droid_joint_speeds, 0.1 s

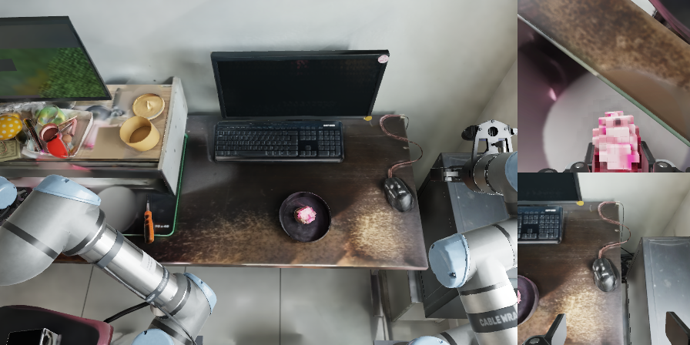R joints -72 -53 -112 -77 82 15, 373 -379 431, 49 1 -87, 1 -100 0, 88. L joints -27 -124 -85 -61 90 205, 429 861 65, 0 -1 -100, -61 79 0, 42. Camera -115 5 1292, 49 6 -87, 3 -100 -5

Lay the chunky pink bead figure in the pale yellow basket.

[0.00, 0.00, 0.00, 0.00, 0.00, 0.00, 0.00, 0.00, 0.01, -0.01, 0.00, 0.00, 0.00, 0.98]
